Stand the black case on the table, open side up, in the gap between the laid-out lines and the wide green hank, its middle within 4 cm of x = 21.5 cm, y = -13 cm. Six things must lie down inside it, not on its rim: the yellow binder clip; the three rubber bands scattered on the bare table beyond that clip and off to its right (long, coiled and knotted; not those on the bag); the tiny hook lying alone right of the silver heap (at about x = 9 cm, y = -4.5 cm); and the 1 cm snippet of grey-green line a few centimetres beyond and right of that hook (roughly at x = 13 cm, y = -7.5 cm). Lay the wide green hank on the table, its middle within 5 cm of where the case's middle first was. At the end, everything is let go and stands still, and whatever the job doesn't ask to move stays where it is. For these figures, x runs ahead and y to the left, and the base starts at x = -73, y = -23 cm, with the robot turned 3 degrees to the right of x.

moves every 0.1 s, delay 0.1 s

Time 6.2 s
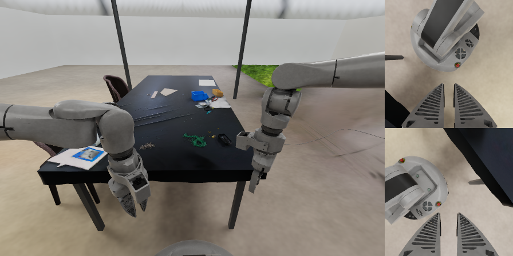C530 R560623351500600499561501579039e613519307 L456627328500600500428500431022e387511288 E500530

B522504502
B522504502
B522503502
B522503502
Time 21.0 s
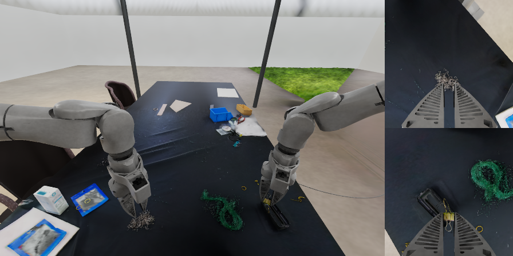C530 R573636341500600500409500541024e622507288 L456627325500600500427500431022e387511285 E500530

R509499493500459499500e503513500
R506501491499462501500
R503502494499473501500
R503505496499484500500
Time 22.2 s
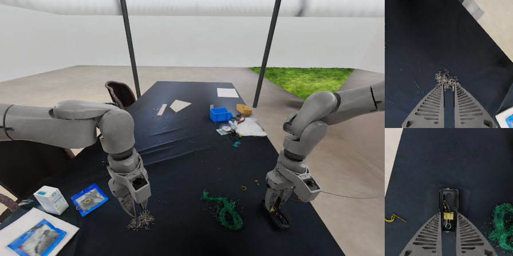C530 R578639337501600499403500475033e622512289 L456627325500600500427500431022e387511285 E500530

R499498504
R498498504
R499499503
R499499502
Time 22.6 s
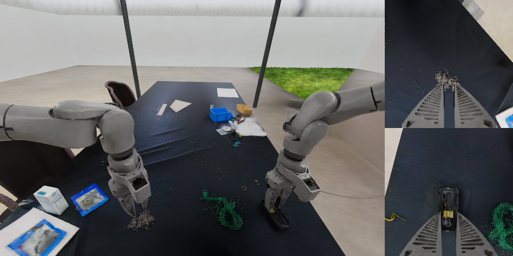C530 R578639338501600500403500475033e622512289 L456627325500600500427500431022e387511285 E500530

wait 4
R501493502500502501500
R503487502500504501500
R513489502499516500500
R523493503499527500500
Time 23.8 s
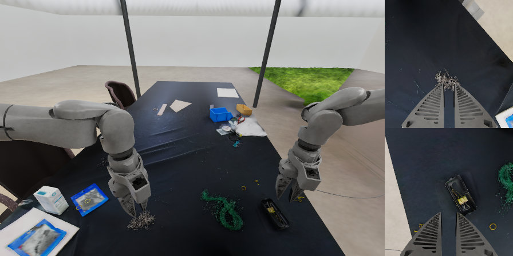C530 R591634344501600500406501535033e628516279 L456627325500600500427500431022e387511285 E500530

R540505512500548501500
R541509511500549501500
R538521507499543500500
R532530505499538500500
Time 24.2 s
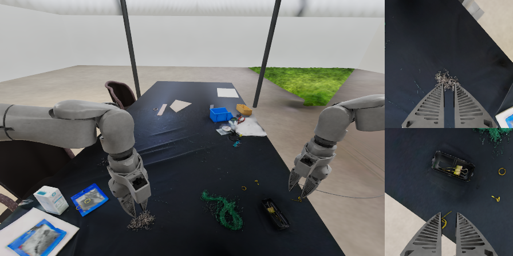C530 R607636350500600501450499587033e630521273 L456627325500600500427500431022e387511285 E500530

R520525502499524500500
R512518497499512500500
R504511498499504500500
R501507498
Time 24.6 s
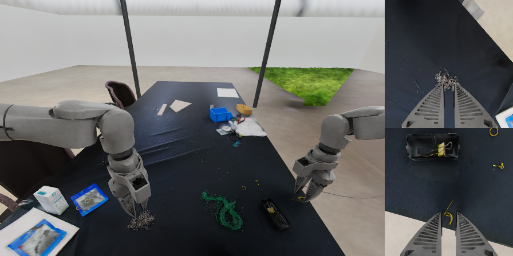C530 R615643352500600500478500598033e630523274 L456627325500600500427500431022e387511285 E500530

R499504499
R498502499
hold
hold
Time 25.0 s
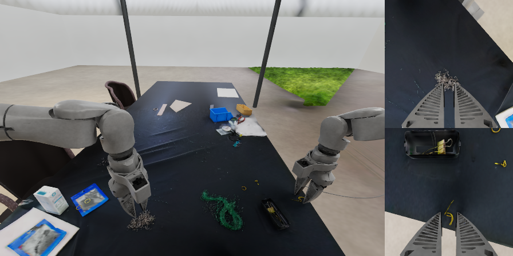C530 R615644352501600500478500598033e630523275 L456627325500600500427500431022e387511285 E500530

hold
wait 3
R501502500
R501504500
R501504500
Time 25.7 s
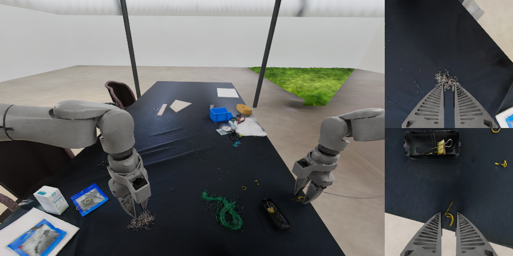C530 R615645351500600500479500598033e629524275 L456627325500600500427500431022e387511285 E500530

R500503500
R499502500
R499502500
R499501501500500500478
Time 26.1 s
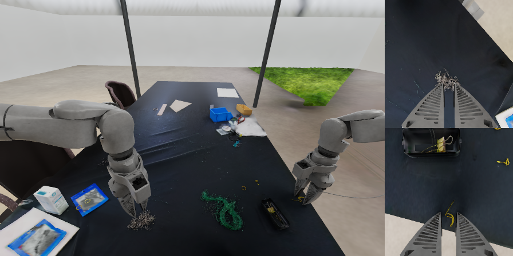C530 R615647351500600500479500598033e629524275 L456627325500600500427500431022e387511285 E500530

R499501501500500500478
R499500501500500500493
R500500500500500500493
R500500500500500500493
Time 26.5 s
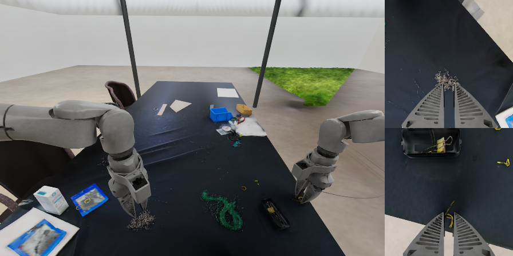C530 R615647351500600500479500598019e629524276 L456627325500600500427500431022e387511285 E500530

hold
R499493500500498500490
R498487499500497500490
R490476495501486500490
R482468490500476500490
R470473489501465501490
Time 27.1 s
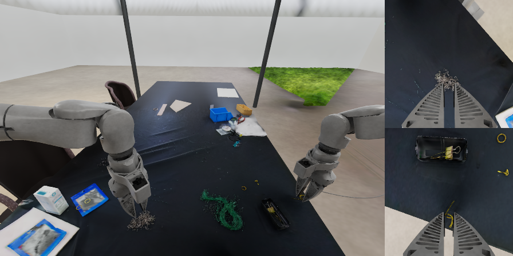C530 R612640349501600499466501594019e630523273 L456627325500600500427500431022e387511285 E500530

R466484485501457501490
R463493480500454501490
R463498481500453500490
R463500479499453499490
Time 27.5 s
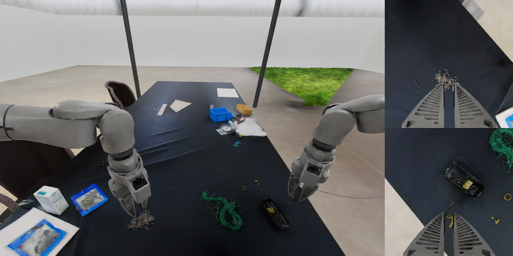C530 R598634343500600501418499558019e630520272 L456627325500600500427500431022e387511285 E500530

R463500478499453499490
R466504478498456500490
R469509478498459499490
R480512482498471499490e495503514
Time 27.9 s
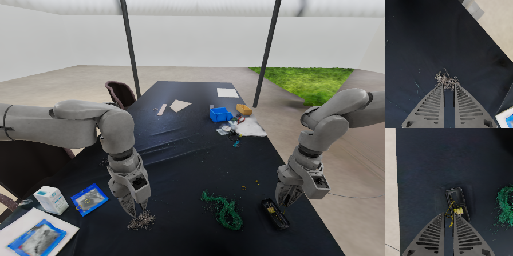C530 R583634336499600501400499497019e628516278 L456627325500600500427500431022e387511285 E500530

R487512486498482499490e497505509
R496512490499491499490
R500508494499497500490
R502505498
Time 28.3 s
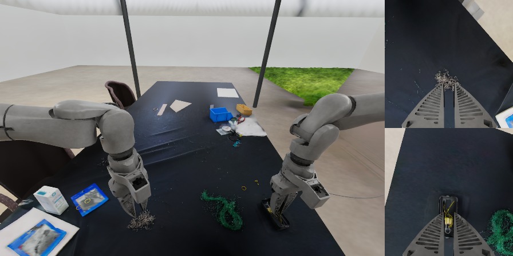C530 R578638332500600500403500475019e627517282 L456627325500600500427500431022e387511285 E500530

R503504500
R502503500500499499514
R502502500500499499510
R502501501500499499507
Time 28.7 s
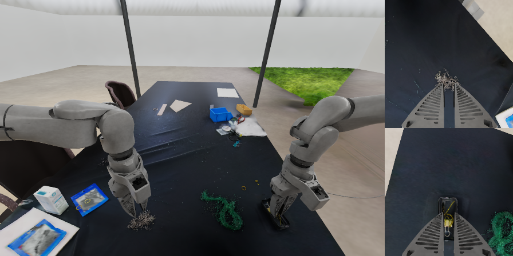C530 R579640331499600499403499474025e627517282 L456627325500600500427500431022e387511285 E500530

R502500501
R502500501
R502500501
R502500501
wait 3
R500494502
R498487504
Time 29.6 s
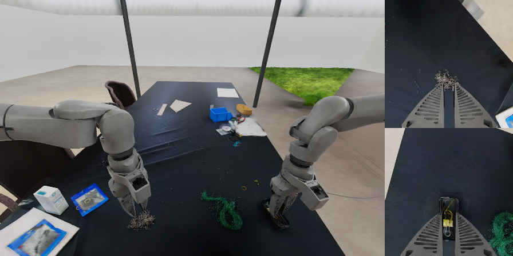C530 R579640332500600500404500474028e626517283 L456627325500600500427500431022e387511285 E500530

R489485517500499501500
R482487530500498501500
R475495541499496500500
R470501550499495499500
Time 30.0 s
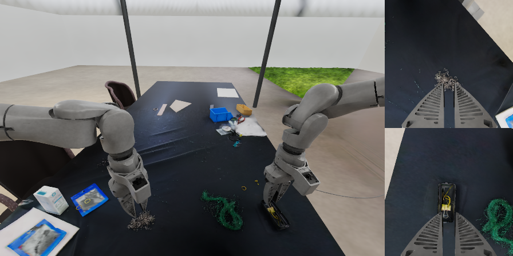C530 R574634343499600501404500472028e621514291 L456627325500600500427500431022e387511285 E500530

R471510547499495499500
R473517542498496500500
R482525529498497499500
R488531517499497499500
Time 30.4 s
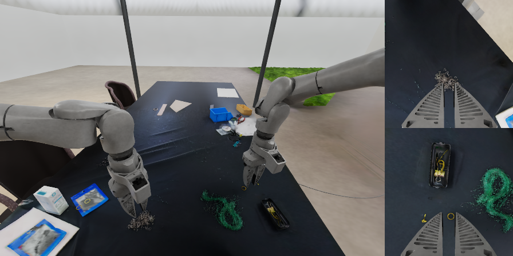C530 R562637363499600501406500466028e606515308 L456627325500600500427500431022e387511285 E500530

R494524506
R497516500
R498509500
R499506501
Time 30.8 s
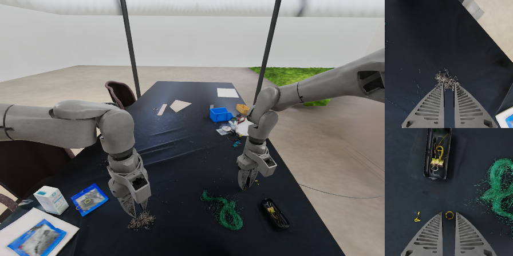C530 R560645365500600500407500464028e600520313 L456627325500600500427500431022e387511285 E500530

R499503501
R498501501
R498501501
R498501501
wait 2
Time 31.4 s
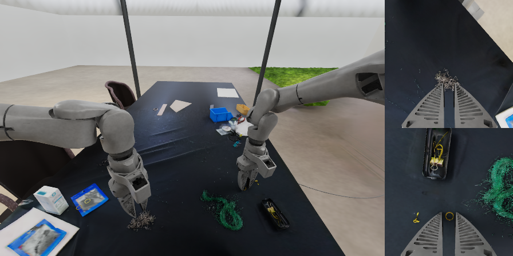C530 R560646365500600500407500464028e600521313 L456627325500600500427500431022e387511285 E500530

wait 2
R499501500
R498503500
R499503500
R500502500
R500502500
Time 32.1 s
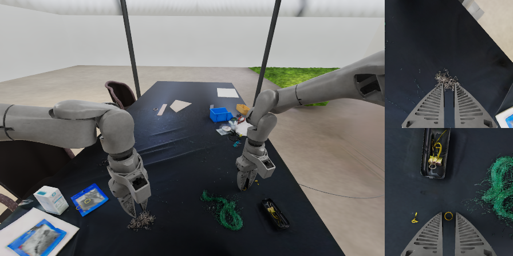C530 R559646365500600500407500464028e600521313 L456627325500600500427500431022e387511285 E500530

hold
R501501500500500500484
R501501501500500500484
R501501501500500499494
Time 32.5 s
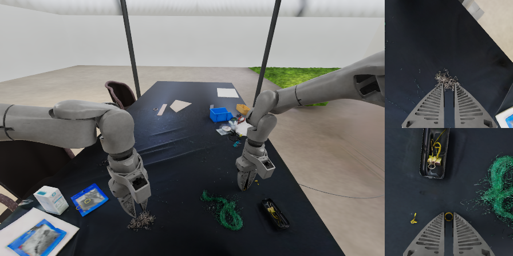C530 R559647365500600500407500464018e600521313 L456627325500600500427500431022e387511285 E500530

R501500500500500499494
R500500499499500500495
R499500499499501500505
hold
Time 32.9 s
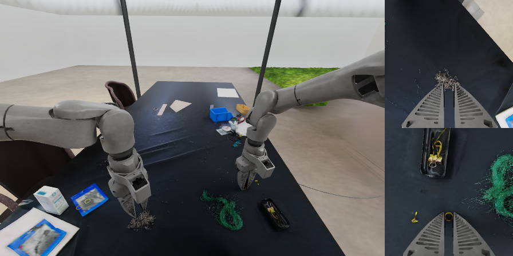C530 R559647366500600500407500465018e599521313 L456627325500600500427500431022e387511285 E500530

hold
hold
hold
hold
hold
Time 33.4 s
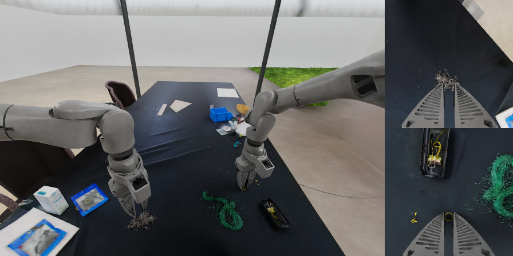C530 R559647366500600500406500465018e599521313 L456627325500600500427500431022e387511285 E500530

R502493497
R504485494
R513473478500499500500
R522464463
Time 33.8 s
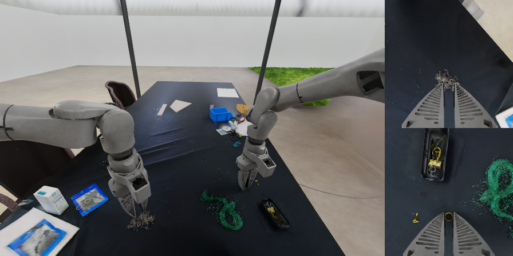C530 R560643363501600499407500464018e602519311 L456627325500600500427500431022e387511285 E500530

R528472449501499501500
R532483440
R529495444
R524501453502500502500e536522440
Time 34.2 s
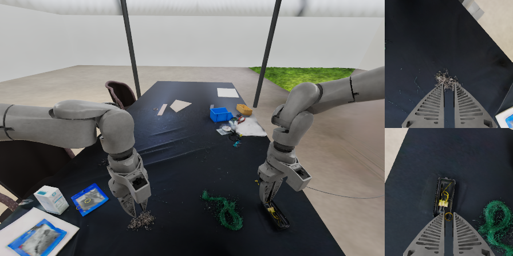C530 R573635339502600498407501462018e619514294 L456627325500600500427500431022e387511285 E500530

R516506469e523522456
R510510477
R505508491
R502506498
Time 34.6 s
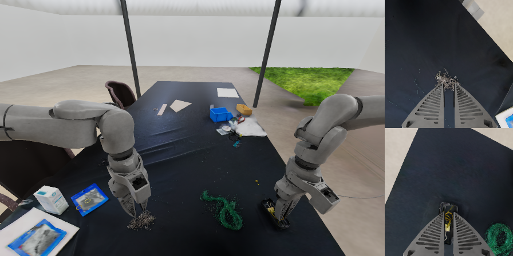C530 R580638327500600499407500462018e628520279 L456627325500600500427500431022e387511285 E500530

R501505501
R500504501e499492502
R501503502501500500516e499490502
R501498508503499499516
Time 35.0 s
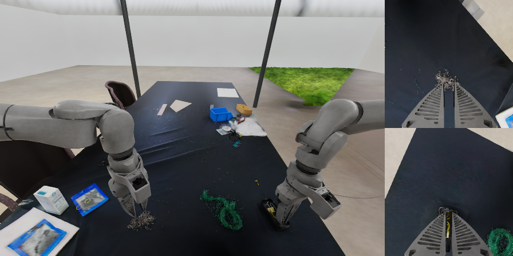C530 R580640325500600498407499462014e628520278 L456627325500600500427500431022e387511285 E500530

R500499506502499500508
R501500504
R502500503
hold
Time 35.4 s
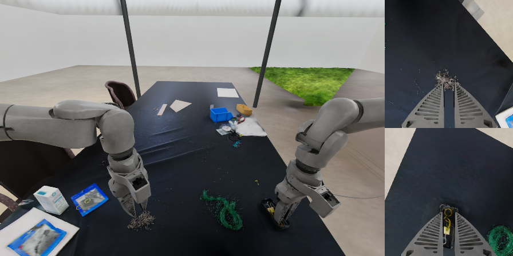C530 R580640326500600500408500462025e628518278 L456627325500600500427500431022e387511285 E500530

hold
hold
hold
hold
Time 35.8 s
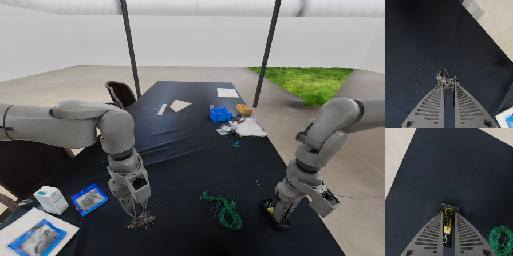C530 R580640327500600500408500461025e628518278 L456627325500600500427500431022e387511285 E500530

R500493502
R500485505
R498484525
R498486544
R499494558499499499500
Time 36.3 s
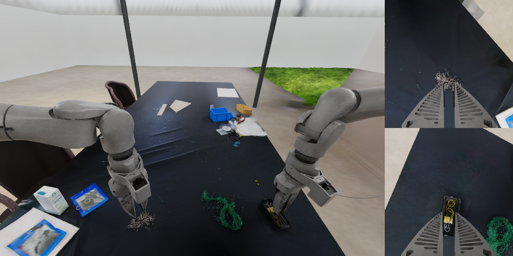C530 R580635335499600501408500462025e625515283 L456627325500600500427500431022e387511285 E500530

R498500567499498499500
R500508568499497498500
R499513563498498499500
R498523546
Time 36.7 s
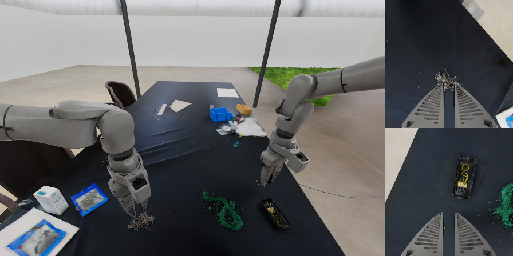C530 R579634363499600501408500460025e612514302 L456627325500600500427500431022e387511285 E500530

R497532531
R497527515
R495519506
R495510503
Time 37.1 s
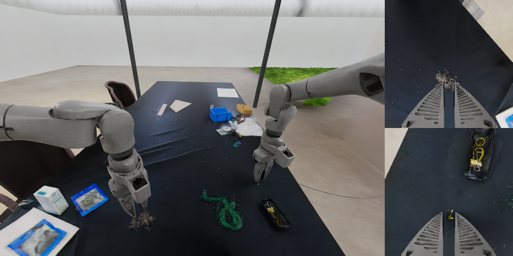C530 R579643374500600499408500460025e601522312 L456627325500600500427500431022e387511285 E500530

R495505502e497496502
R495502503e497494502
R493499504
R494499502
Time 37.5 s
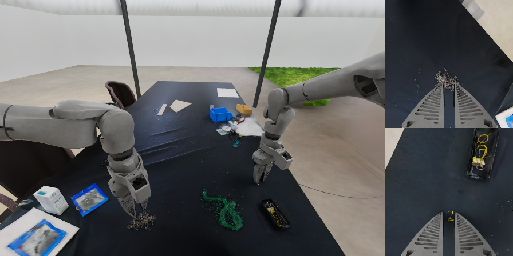C530 R579645374501600499409500459025e600522313 L456627325500600500427500431022e387511285 E500530

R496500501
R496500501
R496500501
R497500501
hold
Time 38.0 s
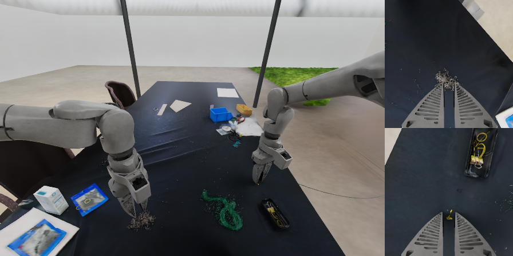C530 R578645374500600500409500459025e600522313 L456627325500600500427500431022e387511285 E500530

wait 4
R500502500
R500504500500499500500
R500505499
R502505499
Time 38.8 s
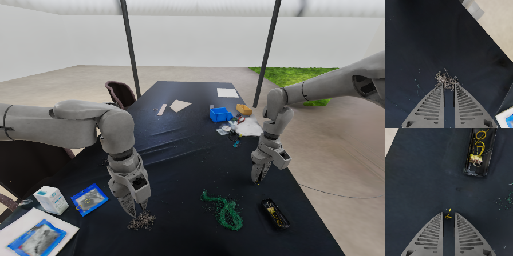C530 R577645375499600500409499459025e599522313 L456627325500600500427500431022e387511285 E500530

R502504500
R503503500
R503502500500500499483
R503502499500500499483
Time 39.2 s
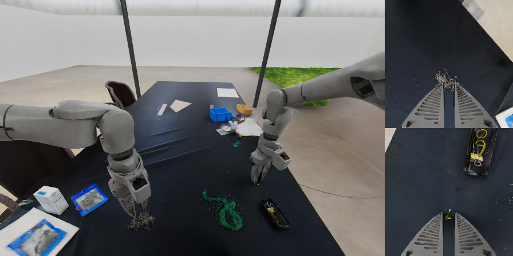C530 R577646375499600500409499459019e599522313 L456627325500600500427500431022e387511285 E500530

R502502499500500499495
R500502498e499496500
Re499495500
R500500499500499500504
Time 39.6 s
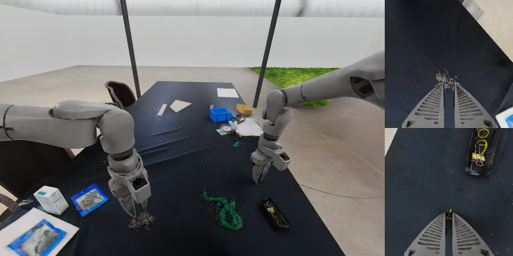C530 R578647375500600500409500459012e599522313 L456627325500600500427500431022e387511285 E500530

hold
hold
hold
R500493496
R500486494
